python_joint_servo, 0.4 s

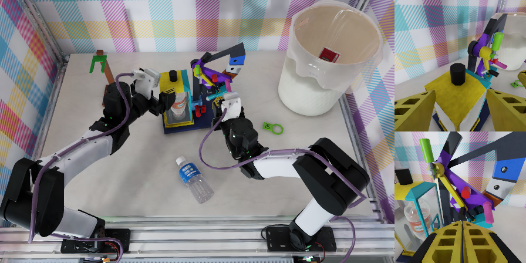R joints 41 93 34 57 24 2, 379 -71 198, 96 28 -3, 28 -96 0, 0. L joints -22 82 47 24 15 3, 404 97 243, 78 -59 -19, -60 -80 1, 62. Camera -166 -6 948, 50 1 -87, -1 -100 -1
right.servo_j([0.717, 1.624, 0.596, 0.994, 0.424, 0.028])
right.gripper.move(0.000)
left.servo_j([-0.387, 1.432, 0.822, 0.421, 0.259, 0.048])
left.gripper.move(0.062)

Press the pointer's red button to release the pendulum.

right.servo_j([0.726, 1.745, 0.730, 1.033, 0.566, 0.014])
left.servo_j([-0.388, 1.419, 0.818, 0.421, 0.248, 0.050])
left.gripper.move(0.063)
